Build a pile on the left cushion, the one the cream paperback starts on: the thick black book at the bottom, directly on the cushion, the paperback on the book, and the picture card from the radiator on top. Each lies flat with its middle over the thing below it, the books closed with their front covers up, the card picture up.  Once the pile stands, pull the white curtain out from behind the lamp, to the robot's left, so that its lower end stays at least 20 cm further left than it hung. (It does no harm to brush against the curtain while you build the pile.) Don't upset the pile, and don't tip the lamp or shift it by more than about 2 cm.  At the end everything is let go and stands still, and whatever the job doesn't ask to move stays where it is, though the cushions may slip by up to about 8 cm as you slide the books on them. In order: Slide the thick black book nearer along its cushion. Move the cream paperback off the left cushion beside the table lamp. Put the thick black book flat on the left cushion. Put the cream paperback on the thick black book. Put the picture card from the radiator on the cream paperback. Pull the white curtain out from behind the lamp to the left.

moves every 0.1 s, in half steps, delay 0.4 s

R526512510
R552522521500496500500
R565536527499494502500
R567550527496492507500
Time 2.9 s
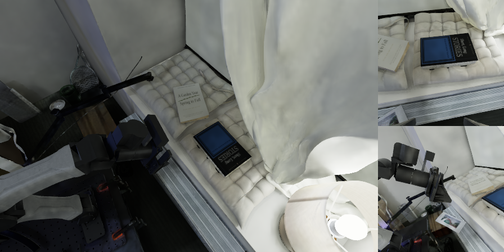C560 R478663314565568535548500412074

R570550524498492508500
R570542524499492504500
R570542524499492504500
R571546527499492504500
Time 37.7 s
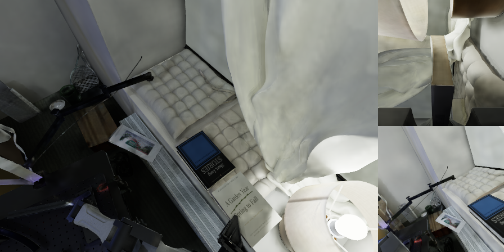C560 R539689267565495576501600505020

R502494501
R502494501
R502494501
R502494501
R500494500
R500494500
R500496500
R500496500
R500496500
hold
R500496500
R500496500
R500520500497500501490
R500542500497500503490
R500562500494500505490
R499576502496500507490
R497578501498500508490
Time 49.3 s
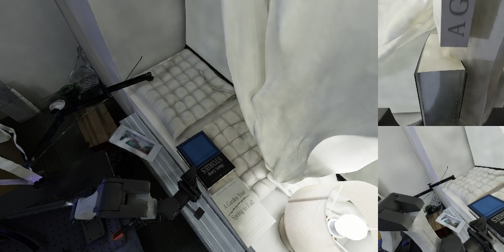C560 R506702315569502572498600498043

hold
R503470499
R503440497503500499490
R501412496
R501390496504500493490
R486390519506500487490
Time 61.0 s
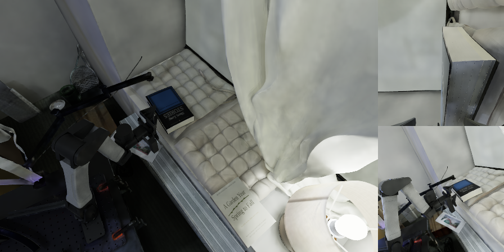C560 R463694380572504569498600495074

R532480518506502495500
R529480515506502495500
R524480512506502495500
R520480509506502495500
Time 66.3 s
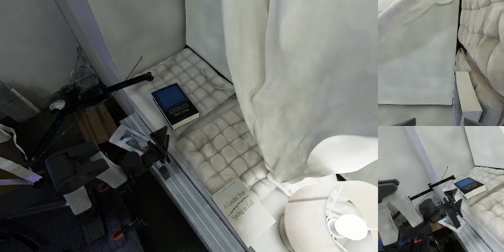C560 R478685348574497567503600501074

R486542458492478512500
R500544439492482512500
R491542463494482513500
R493540468494480511500
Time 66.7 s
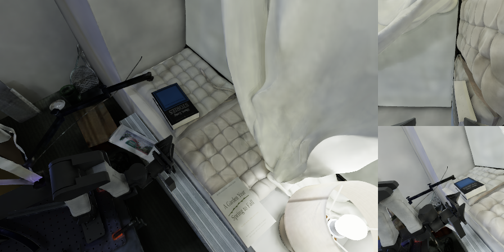C560 R484685337573498568503600501074

R503542463497480510500
R517546445497482510500
R502548467498482514500
R499546470498480512500
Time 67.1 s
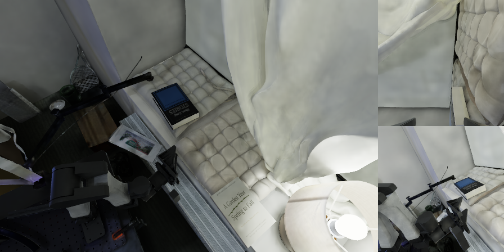C560 R487685327572498569503600500074

R503546463498482512500
R517552445500486515500
R504546468500486515500
R503550470499484516500
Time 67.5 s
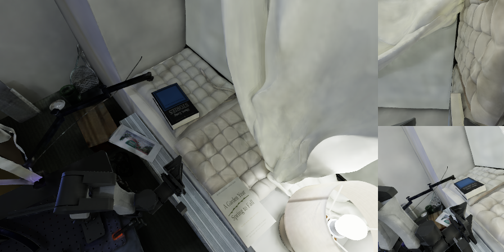C560 R493686317571497570505600500074

R508552463501484517500
R521556446501486515500
R506552466501486515500
R505552470501486515500
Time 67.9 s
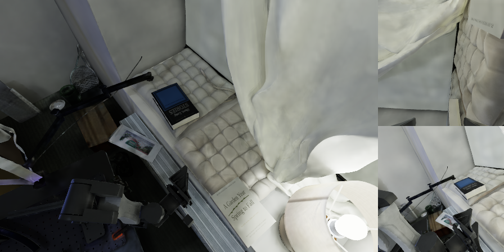C560 R498687307571497571506600499074

R510554463501486515500
R522556444503488516500
R510554463503488516500
R508554467503486516500
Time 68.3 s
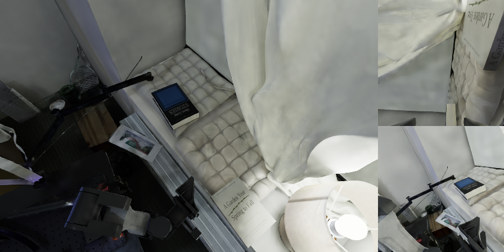C560 R504688298571497571506600499074

R511556464503486516500
R523558448504488514500
R509554465504490514500
R508554467506488514500
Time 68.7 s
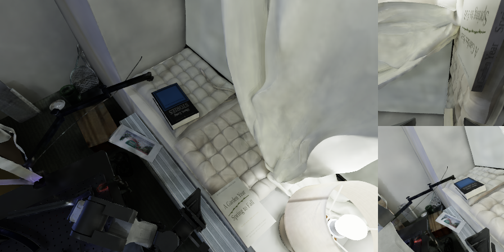C560 R509690288570497571506600498074

R512558462506486514500
R523562447505488516500
R510558463507490517500
R510558468506490514500
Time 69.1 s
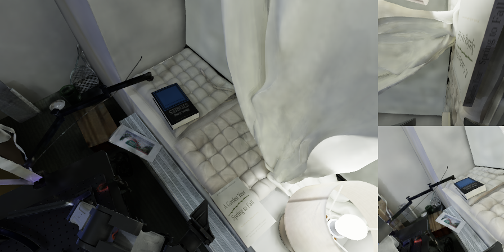C560 R515691279569497572506600498074

R516562463506488514500
R523564455506490514500
R511562466507490513500
R507566477507490513500
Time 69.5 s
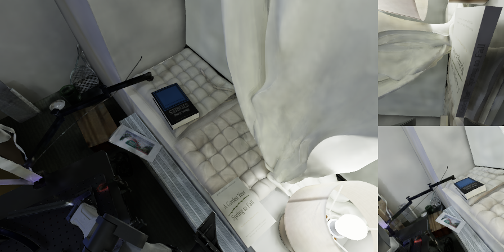C560 R521693269569498572505600498074

R506570487508490515500
R507570490510490516500
R505570491510490516500
R502566494509492518500
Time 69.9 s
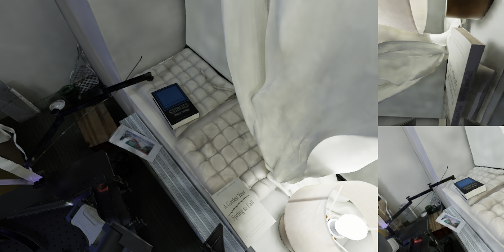C560 R527695260569498573506600497074

R496562499509492518500
R496562501508492515500
R496564501507492513500
R496566499508492515500
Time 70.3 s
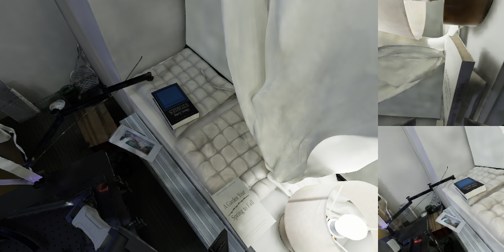C560 R530697257568497573507600497074

R496568499508492515500
R492564504508492515500
R487562508508492515500
R486560512508492515500
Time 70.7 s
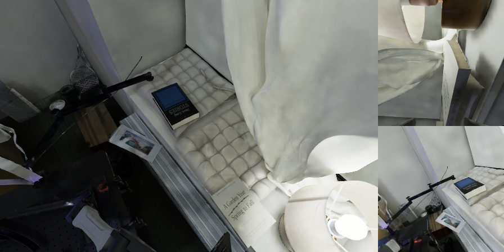C560 R532698254568498573506600498074

R486560512508492515500
R486558512508492515500
R486558512508492515500
R486552512507494513500
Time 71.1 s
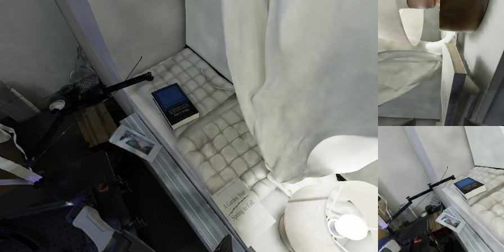C560 R534699253568498574506600498074

R491534510504496508500
R496514507
R498504506
R499504504
R499504504
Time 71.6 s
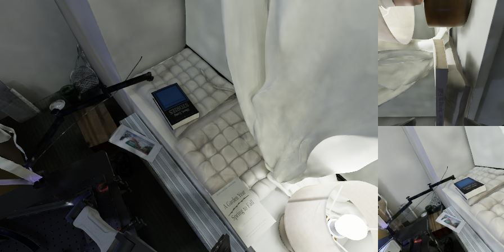C560 R532705254566499575500600501074

R499502504
R499502504
hold
hold
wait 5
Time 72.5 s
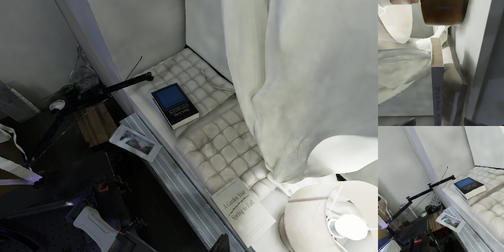C560 R532706254565499576500600501074

hold
R514498517
R527496534
R524496529
R531494535
R535492530
R536490526
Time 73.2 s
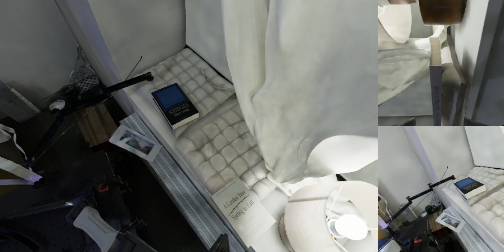C560 R531707254565500576499600501074

R532488518497504495500
R531488514497504495500
R530490512497504495500
R530488512498504493500
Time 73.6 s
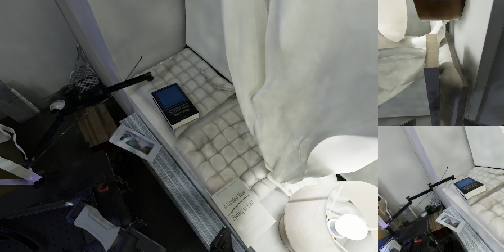C560 R534707260564500577497600502074

R529490515498502493500
R527492515
R527490515
R525486512
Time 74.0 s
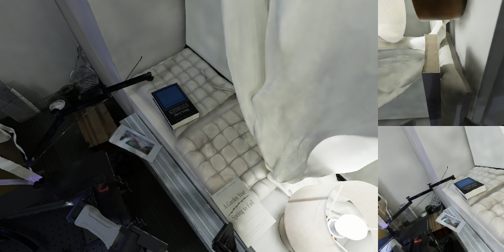C560 R536707263565501576496600502074

R523486507
R518488504
R516488501
R516490501
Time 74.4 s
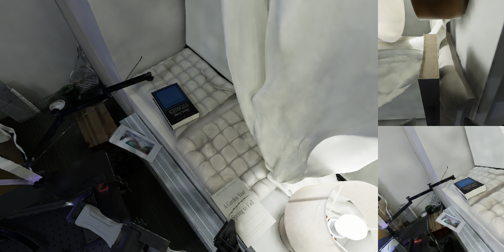C560 R538707266565500576497600502074

R515490500499502497460
R513490500499502497460
R508494501501502498460
R504494499499500497463
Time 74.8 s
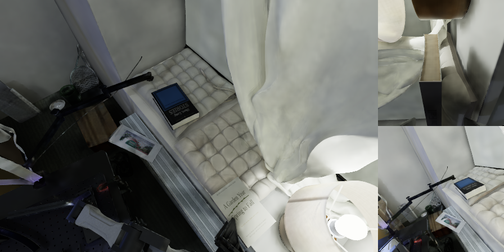C560 R539707266565500576498600502074

R502504501499502502478
R500504500499500502480
R500504500500500500480
R499504502500500500480
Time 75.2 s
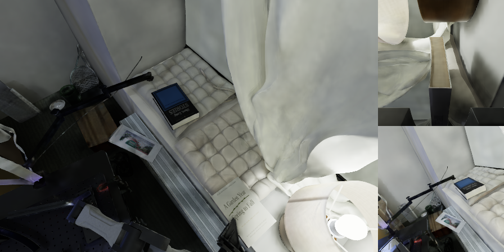C560 R541705266565499576500600501021

hold
hold
hold
hold
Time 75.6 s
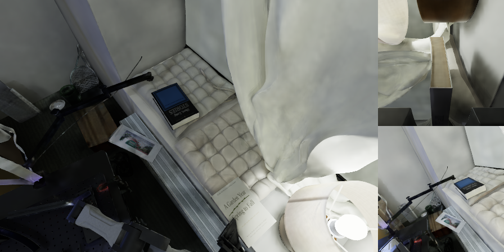C560 R541705266565500576499600501021

hold
R493466508503500499490
R488428517505500497490
R475400532508500496490
R468372542508498494490
R457370556505496491490
R452372560500498485490
R450384558499500485490
R450400558498502487490
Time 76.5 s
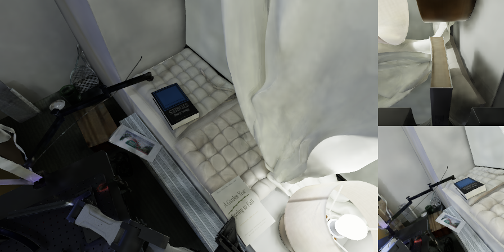C560 R539704269567499574497600504020

R448412559500504487490
R447416563499504485490
R464422541499502485490
R465420539497502484490
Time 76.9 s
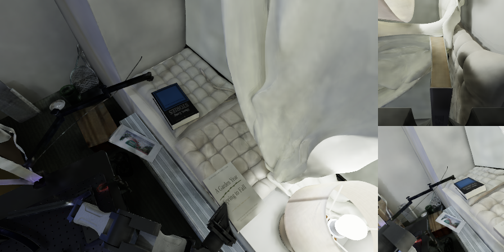C560 R532696278566498575497600506020

R459420544497504482490
R447418555498504480490
R461422544498502480490
R461424544497502482490
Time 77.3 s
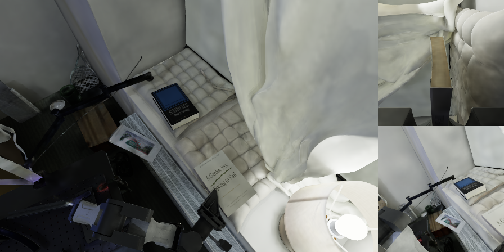C560 R524693290567499575495600506020

R456426545497504482490
R447424555498504480490
R461426542498502480490
R461428542500502481490
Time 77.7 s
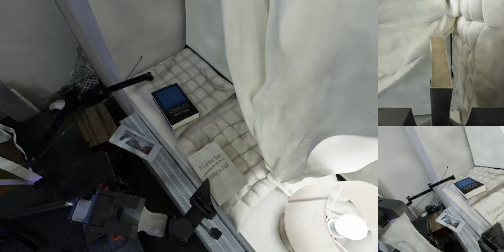C560 R517690299567499574495600506020

R458430546500506481490
R449430555502506482490
R460430542502502482490
R462432540502504482490
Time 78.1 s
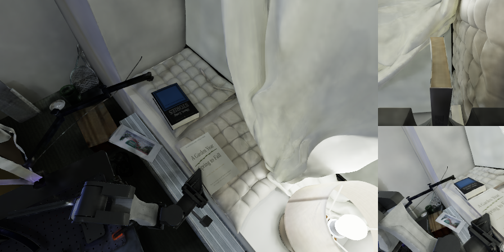C560 R510688308568500574495600505020

R461434544502506482490
R453434554502508482490
R464436541502504480490
R466438540504504480490
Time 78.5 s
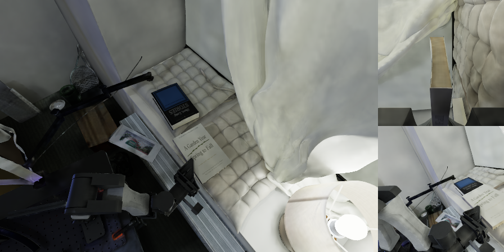C560 R503686317568500574495600504020

R467440544505506483490
R460438554505508483490
R466436542506504481490
R468438540506506481490
